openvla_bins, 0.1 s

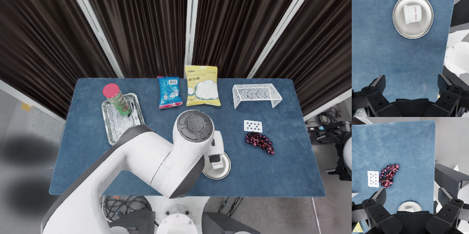R 433 109 531, 1 38 92, -4 92 -38, 85. L 40 140 646, 1 38 92, 8 92 -38, 85. Camera 857, -2 -38 -93

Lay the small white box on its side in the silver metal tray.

128 128 128 128 128 128 255 139 130 131 128 127 126 255
